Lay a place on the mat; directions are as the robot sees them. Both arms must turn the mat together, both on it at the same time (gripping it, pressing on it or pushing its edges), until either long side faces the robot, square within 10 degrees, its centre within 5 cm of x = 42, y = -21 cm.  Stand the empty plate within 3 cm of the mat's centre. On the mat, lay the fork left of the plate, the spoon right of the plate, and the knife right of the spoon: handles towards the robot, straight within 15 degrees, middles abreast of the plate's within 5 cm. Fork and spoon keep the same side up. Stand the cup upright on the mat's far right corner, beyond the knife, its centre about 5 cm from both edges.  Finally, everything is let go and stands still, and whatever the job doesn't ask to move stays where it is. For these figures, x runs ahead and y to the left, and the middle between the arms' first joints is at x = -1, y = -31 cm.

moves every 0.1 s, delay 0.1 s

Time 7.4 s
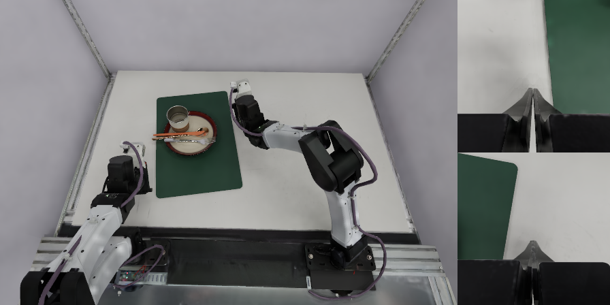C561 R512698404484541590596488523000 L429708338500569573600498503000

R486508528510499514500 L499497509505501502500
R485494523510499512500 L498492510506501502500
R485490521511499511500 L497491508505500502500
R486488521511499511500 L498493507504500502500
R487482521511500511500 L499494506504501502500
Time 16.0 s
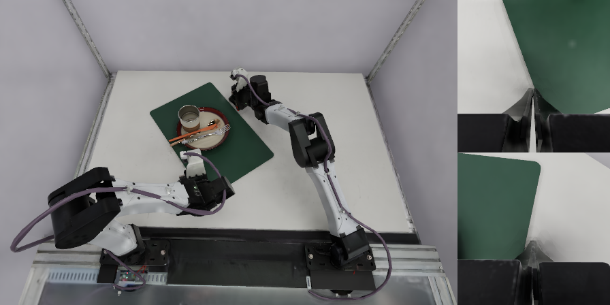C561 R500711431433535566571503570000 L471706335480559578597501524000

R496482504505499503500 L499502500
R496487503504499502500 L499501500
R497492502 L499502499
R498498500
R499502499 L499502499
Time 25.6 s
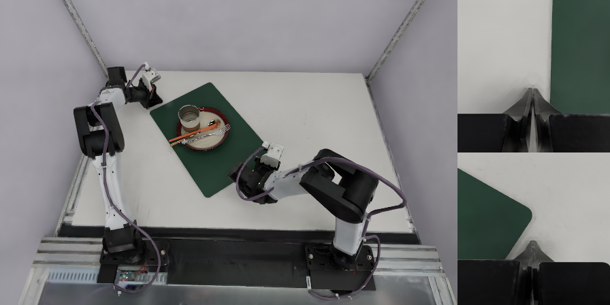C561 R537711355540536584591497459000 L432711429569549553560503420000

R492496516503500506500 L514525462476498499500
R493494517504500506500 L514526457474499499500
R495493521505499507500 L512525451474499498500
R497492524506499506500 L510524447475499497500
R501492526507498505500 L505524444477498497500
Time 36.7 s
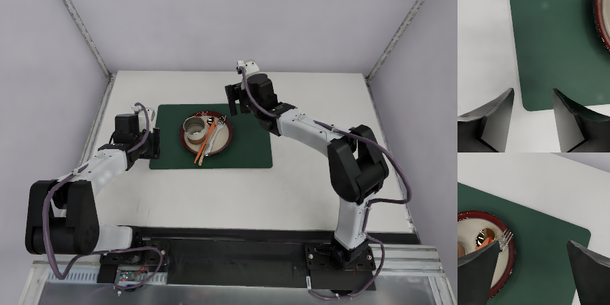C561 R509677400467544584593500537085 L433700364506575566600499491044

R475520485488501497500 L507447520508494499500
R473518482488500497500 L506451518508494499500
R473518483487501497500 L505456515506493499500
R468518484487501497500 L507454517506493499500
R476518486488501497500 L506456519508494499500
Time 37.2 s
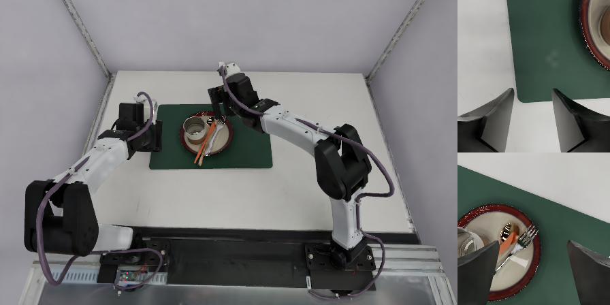C561 R495678396465551578592502540085 L436693365504578562600500494044

R479520483488501496500 L503462517509495498500
R485521485488501496500 L500467515510495498500
R485518488490502496500 L500468516511496498500
R486518488490502497500 L500466518512496498500
R488518487491501496500 L501465520513496498500
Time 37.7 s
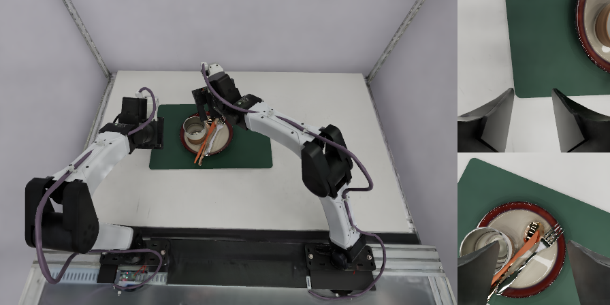C561 R485678393464557574591504542085 L437691364502580560600501496044

R492518489492501497500 L501468518512497498500
R496517491492502497500 L501474513510498499500
R497517493493502497500 L501482508508499499500
R496515494493502497500 L501489506505500499500
R495515493494502497500 L501495504
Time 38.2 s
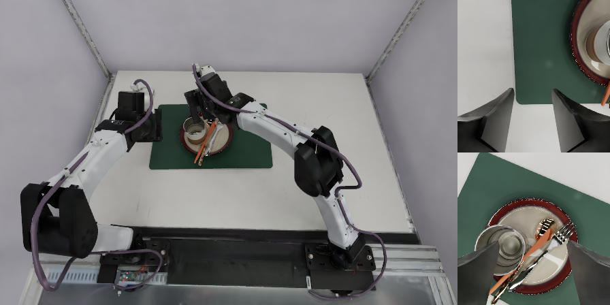C561 R479679390463561571590505543085 L437683369501574567600500499044

R495515492494502497500 L500500502
R499516493494502497500
R502515494495502497500
R505515496495502497500 L500502500
R505514497496502497500 L501502499
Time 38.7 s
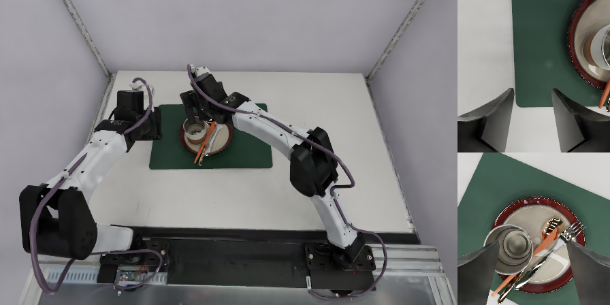C561 R477679389463562569590505543085 L437682370501573569600499499044

R505514497496502498500 L501502499
R504513498496502498500 L501502499
R504512498496502498500 L500502499
R504511499497502498500 L500502499
R503506499 L500502499
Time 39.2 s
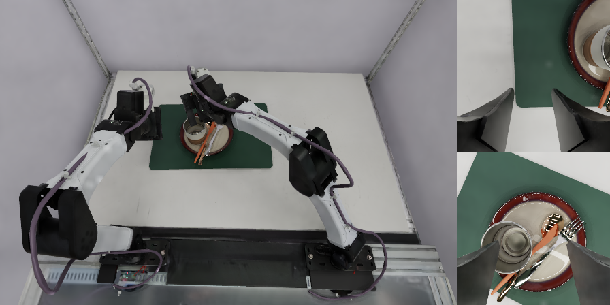C561 R477681388465564568590505542085 L437682370501573569600499499044

L501502499
R500496501 L501502499
R500496501 L500502499
R500496501 L500502499
R500497501 L500502499
R499497501 L500502499
R499497501
R500497501 L500502499
R500497501
R500497501
R495504502501500501460
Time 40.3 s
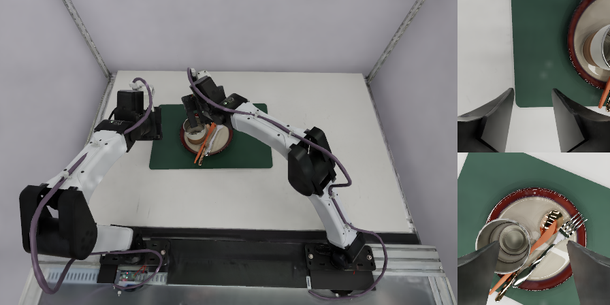C561 R478683388467566567591504541085 L437682370501573569600499499044

R491511503501500501460
R491512503501500500460
R491518503500500500479
R492522501500500500484
R492522500500499500493
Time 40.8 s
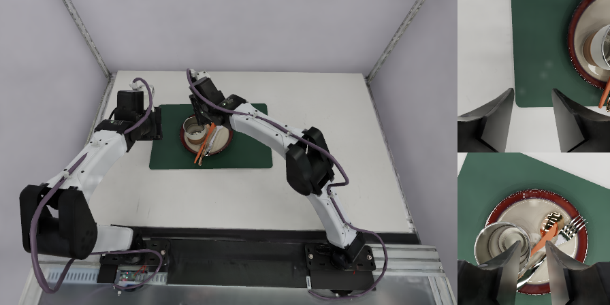C561 R477685389467566568591504541030 L437682370501573569600499499044

R493520499
R495523498
R498528496
R499533495497499498500
R500536494497500497500
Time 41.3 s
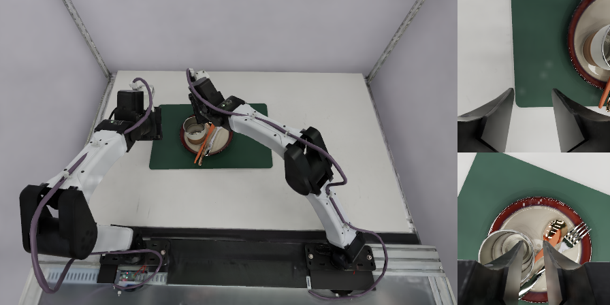C561 R475685390465563570591506541026 L437682370501573569600499499044

R500535494497499497500
R500531494497499497500
R500527494497499498500
R500525494497499498500
R500525494497499498500
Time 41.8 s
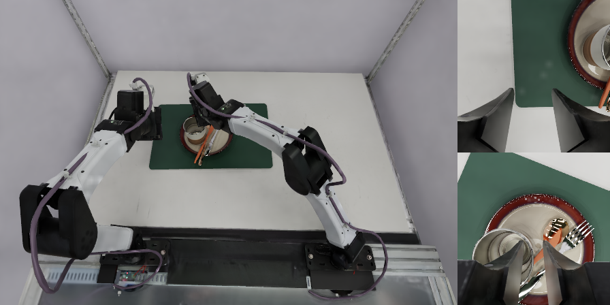C561 R475688390465563570591505541026 L437682370501573569600499499044

R500524494497499497500
R500523494497499497500
R500522494497499497500
R500516495497499498500
R499508497
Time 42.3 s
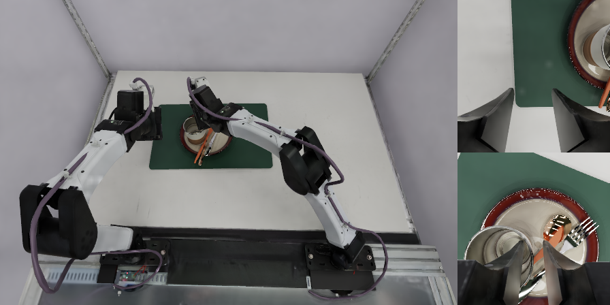C561 R476693389466565568591504541026 L437682370501573568600499499044

hold
R499497500
R499497500
R499497500
R499497500
R499497500
R499497500
R500497500
R500497500
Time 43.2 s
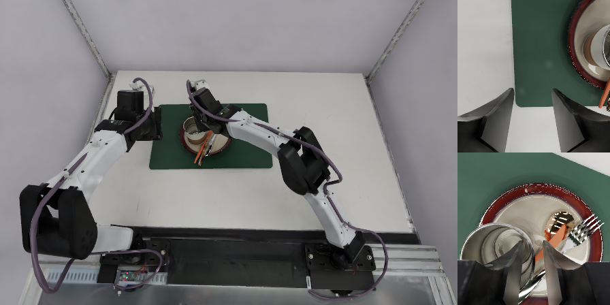C561 R475695389466566567591504541026 L437682369501573568600499499044

R500497500
R500497500501501500474
R500497500501501500474
R501498501501501500484
R501498501501501500492
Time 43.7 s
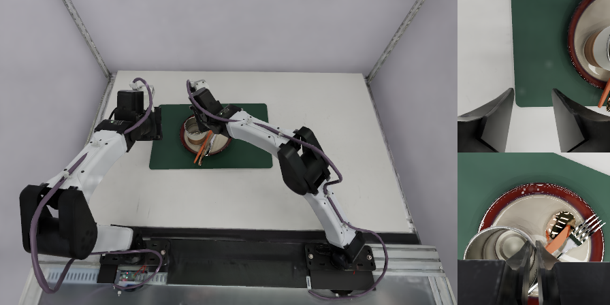C561 R475695389466566567591505541009 L437682369501573568600499499044

R501498501501501500492
R501498501501501500492
R500488501
R499477501
R497466501
R495456502
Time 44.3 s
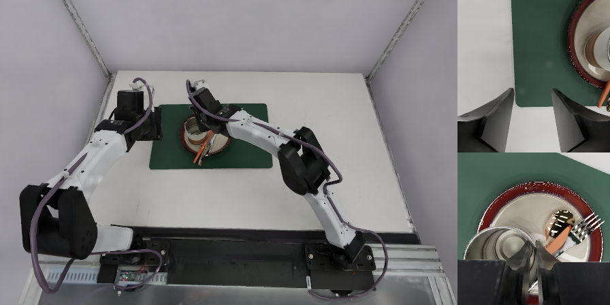C561 R475695388467566567591504541009 L437682369501573568600499499044

R494463503
R497479501
R501497499
R502501499
hold
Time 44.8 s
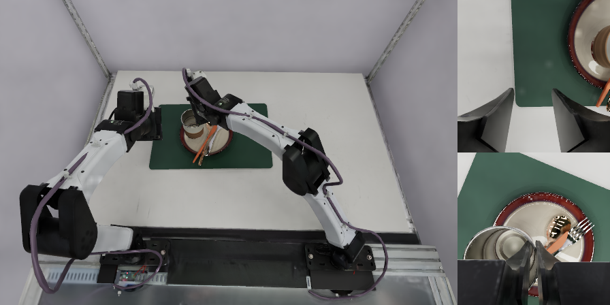C561 R474684388466566568591505541009 L437682369501573568600499499044

R499497502
R498497503
R498496503
R498496502
R498497501
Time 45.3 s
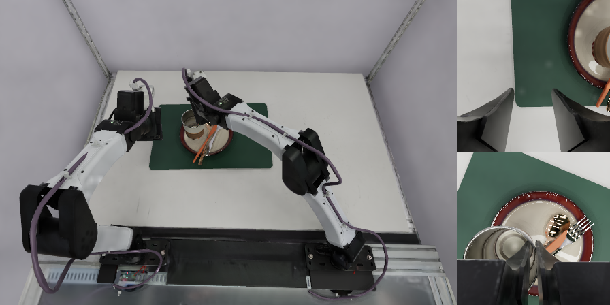C561 R474684389467566568591504541009 L437682369501573568600499499044

R499498501
R499498501
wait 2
R512499508
R525499515
R531499517
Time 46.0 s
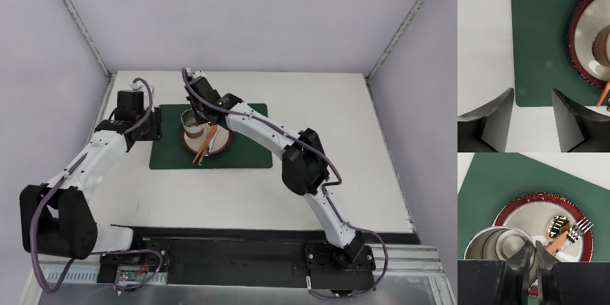C561 R474684389467565568591504540009 L437682369501573568600499499044

R540499521 L508501503500501501523
R546492522 L515503505499503501523
R544481522502496502492 L522504507499504501516
R530474515504495504492 L518500508
R529473514504495504492 L520495512501502500500
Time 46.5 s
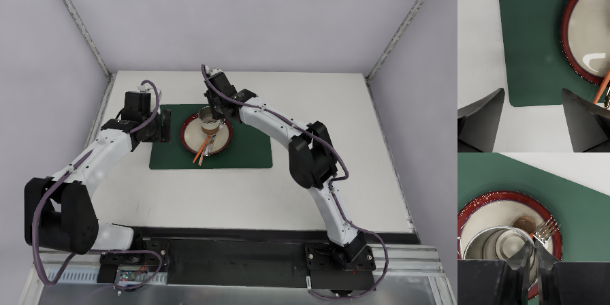C561 R489690398471569567593503537009 L442686369504576565600500494066

R530478513503494503492 L523491516503502500500
R536483515502494502492 L529490519503503500500
R530486511502495502492 L524490517503502499500
R535487513502496502492 L524489517503502499500
R536485514503495502492 L525490518503501499500
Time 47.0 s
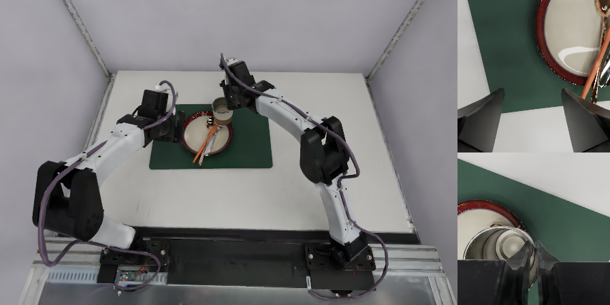C561 R501687405470568567593504537009 L451689371508578562599501486066

R538483515503495502492 L530490520502503499500
R529482511503495502492 L526491516502502499500
R532482512503495502492 L525491515502502499500
R532481513503494502492 L525492515502502499500
R537482516503494502492 L531492517502503500500
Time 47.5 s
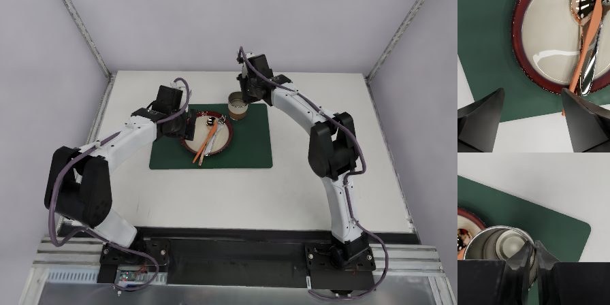C561 R514688412471568567593504536009 L460690374512579560598501480066

R529481512503494502492 L526492515
R530488513503495502492 L526493514501502500500
R528496514503495502492 L527494515501502499500
R527501514503494502492 L530494517501502499500
R517502511503494502492 L524494514
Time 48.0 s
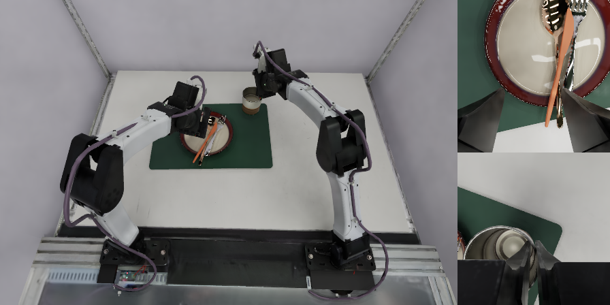C561 R527688417471568567593505536009 L469692378515580558596501473066

R511510507503495502492 L521498511501501499500
R503518503502495501492 L518499511501501499500
R499525500500494501492 L519500512501501499500
R499529497498495500492 L519500511501502499500
R500528496498495500492 L517497511
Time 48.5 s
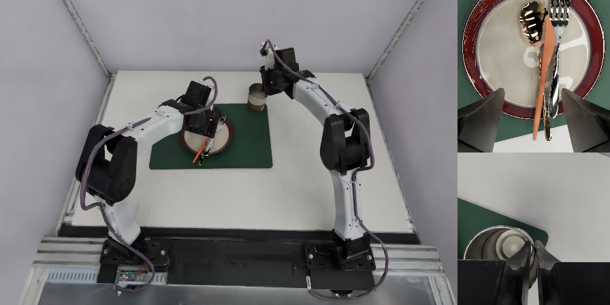C561 R532688422469565570593504537009 L478696380517582554595502468066

R500525495498495500492 L515494510503501498500
R500522495499496501492 L513493511503501498500
R499519495499496501492 L513494510503501498500
R499519495499496501492 L513495511503501497500
R500519495498496500492 L514495511503502497500
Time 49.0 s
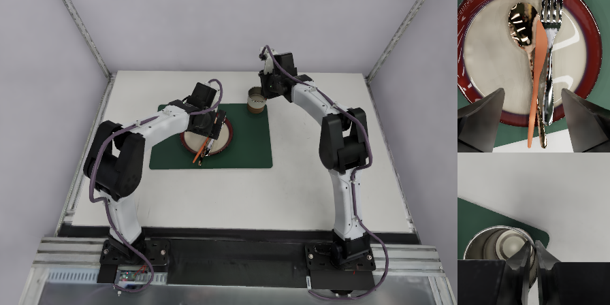C561 R532692422469565570593504537009 L480699380517584552594502466066

R500517495498496500492 L513492511504501497500
R500517494498496500504 L512489512505501497500
R500516494498496500500 L511486512505501497500
R500515494498496500490 L510486512505501496500
R501515494498496500492 L510486512505501496500
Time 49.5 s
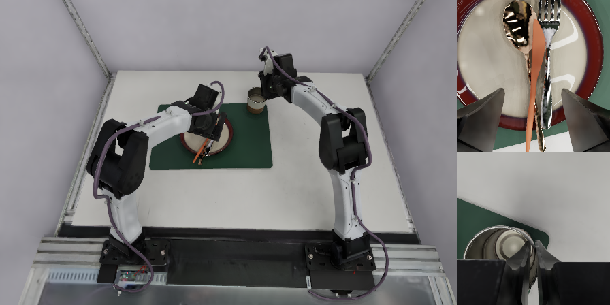C561 R532693422469564570593504537009 L481702380517584551594502466066

R501515493498496500504 L509487511505500497500
R500513493498496500520 L508488510505500497500
R499507496499497500520 L506492507503500498500
R499500500500498501517 L503496503
hold
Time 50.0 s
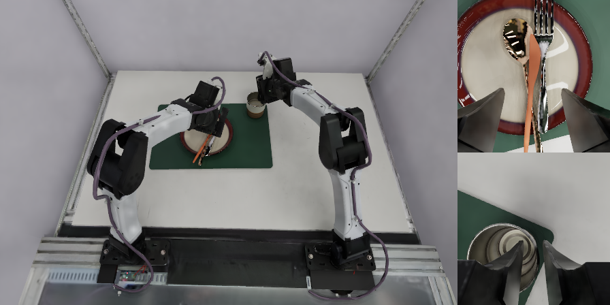C561 R531697420466565568591505541027 L483698383519582555594501465066

R502501498
R504502499 L499502498
R504502499 L499502498
R503502499 L499502498
R502502498 L499502498
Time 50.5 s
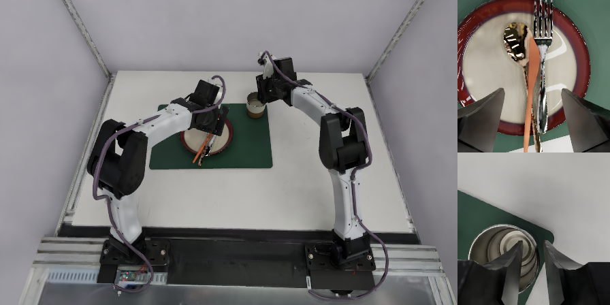C561 R531696421465565568591506542028 L483698384520581555594501465066

R501502498 L499502498
R500501498 L499502498
R500502498 L499502498
L499502498
L499502498
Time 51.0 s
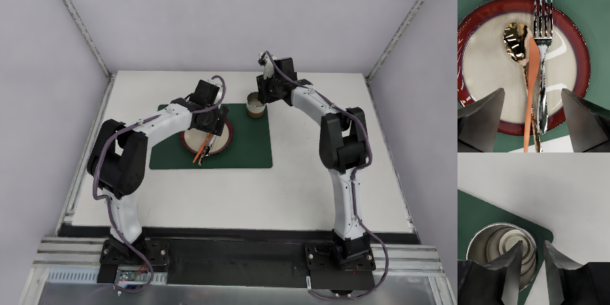C561 R531697420465565567591506541028 L483698384519581555594501465066

L499502498
L499502499
L499502499
hold
hold
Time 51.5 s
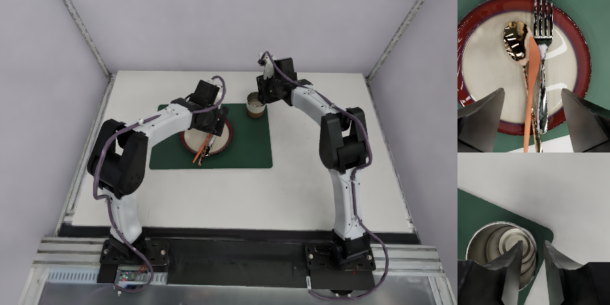C561 R531697420465566567591506541028 L483698384519581555594501465066

hold
hold
R501484499 L501500498500500500460
R502469497 L501500496500500500460
R501466497 L501501496500500500467
R507453494503500500500 L502501494500500500493
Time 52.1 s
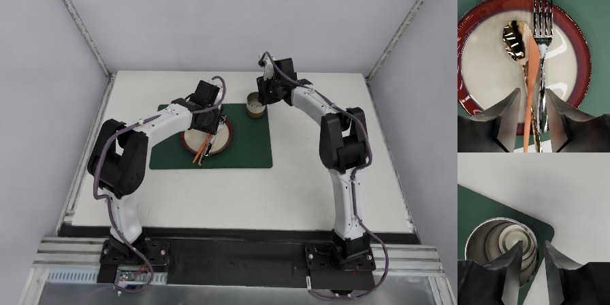C561 R532698419466568565591506541028 L484698383519582555594501465027

R514444490504501501500 L501502493
R519438485505501501500 L501502492
R529443480506503501500 L501502491
R536457474504505500500 L502500492
R539476468501506498500 L502498493
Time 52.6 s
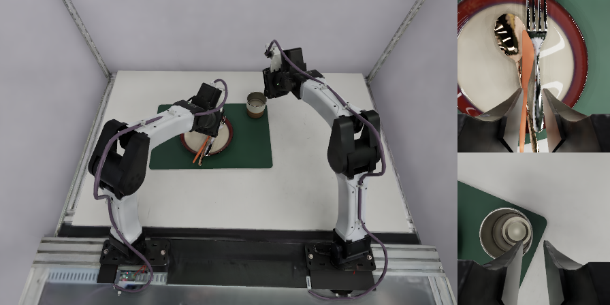C561 R537684415467567567592506539028 L485700381519583553593501464022

R539485470501507498500 L502497494503498499500
R539486470501507498500 L501496496503498498500
R539483472503508498500 L501496497504498498500
R529479483505506498500 L500492501505498498500
R529477484506506498500 L500490502505498498500
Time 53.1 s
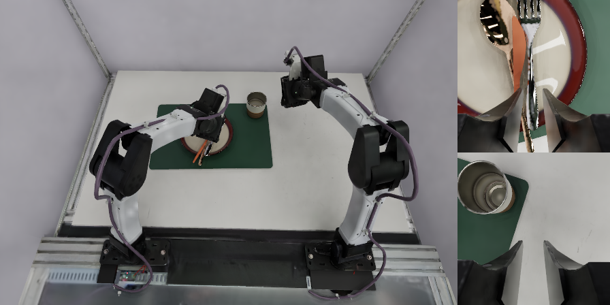C561 R551683402474571566595505532028 L485703378519584550593501464022

R528479484506506498500 L500489503506498498500
R531484480504506498500 L500490503505498498500
R530484482504506498500 L500491503505498498500
R522484489504505498500 L500489504505498498500
R517487490504504498500 L499490504505498499500
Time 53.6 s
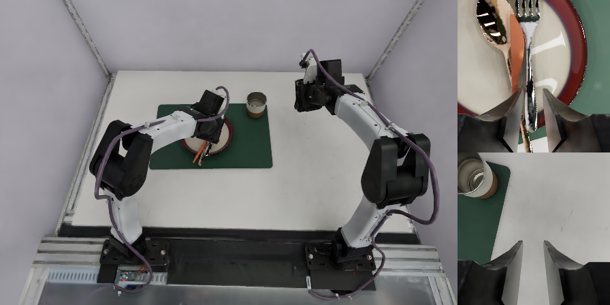C561 R561679395480570568597504525028 L486704377520584551593500464022

R514490490503503498500 L499490503505498499500
R515492489502503498500 L499491503505498499500
R515490491503503498500 L499491503505498499500
R514489492503503499500 L498491503505498499500
R513491491502502499500 L499490503504498499500
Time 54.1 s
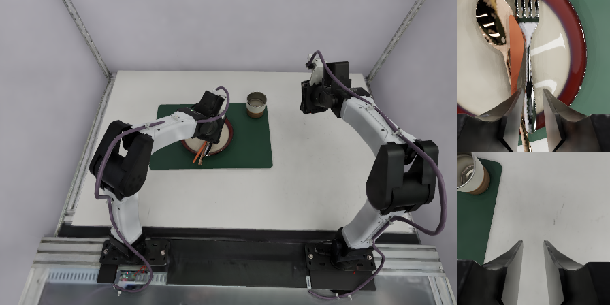C561 R564678393482570569597502523028 L486705377520584551593500464022

R513491491502502499500 L500490504504499499500
R512492490502502498500 L501493504503499499500
R509493491 L500498502
R506493492
R505494495 L499503498
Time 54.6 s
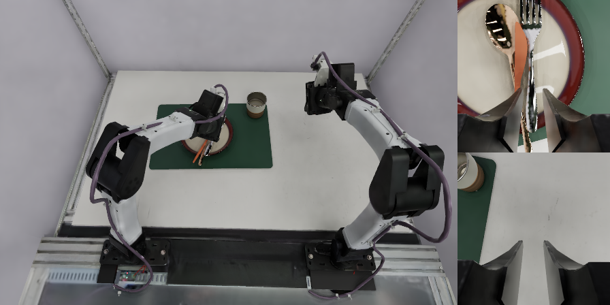C561 R568677391484569570598502521028 L486702379520581555594501466022

R505495495 L499503498
R505495495 L499503498
R505495495 L499503498
R505495496 L500502498
R503495498 L500502498
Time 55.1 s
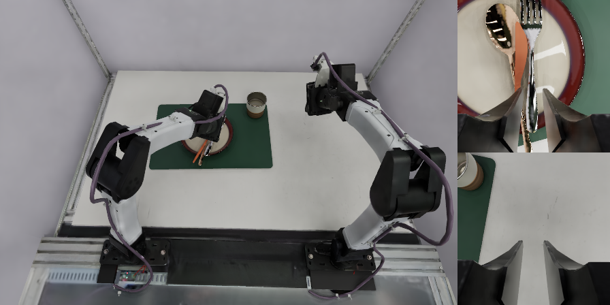C561 R568676390484569571598501521028 L486702379519581555594501466022

R502498499 L500502499
hold
R500503500 L500502499
L500502499
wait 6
L500505499
L500508499
L500512499
L500514499
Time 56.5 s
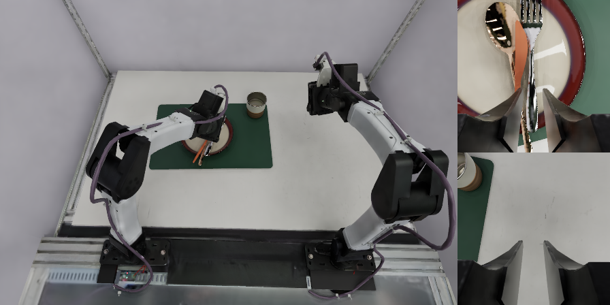C561 R569675389485568571598500520028 L485702378519581555594501466022

L501514501
L502514503
L503515503
L502517503
L502515502
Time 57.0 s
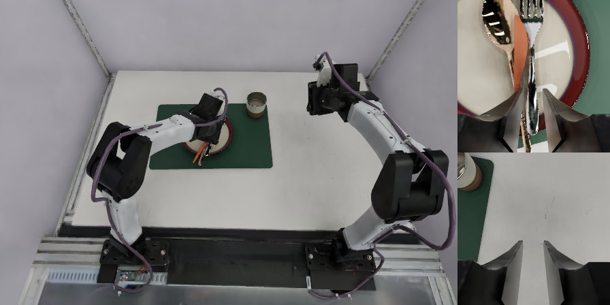C561 R569675389485568571598500520028 L485705378519581555594501466022

L502512503
L502509503
L502508503
L502508503
L502508502
